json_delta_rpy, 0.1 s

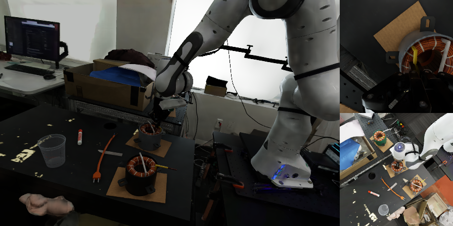R 508 -171 119, 0 0 -100, 71 70 0, 6. Camera 406 577 572, 6 -90 -44, -98 -14 16

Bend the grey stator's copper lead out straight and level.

{"arm": {"position": {"x": -1.5, "y": -1.0, "z": 0.3}, "rotation": {"roll": -0.5, "pitch": -0.3, "yaw": -3.5}, "grip": 0.00}}
